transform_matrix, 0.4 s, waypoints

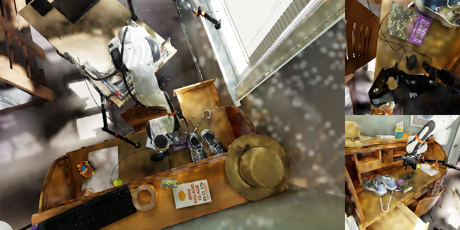R 540 -290 297, 1 -5 -100, 97 -24 3, 83. Camera 615 -272 1642, -13 13 -98, 72 69 0
matrix: 0.239 0.971 0.015 0.540 0.970 -0.238 -0.054 -0.290 -0.049 0.027 -0.998 0.297; gripper: 0.083

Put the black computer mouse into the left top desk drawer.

matrix: 0.399 0.917 -0.029 0.552 0.915 -0.400 -0.046 -0.348 -0.054 -0.008 -0.999 0.286; gripper: 0.084
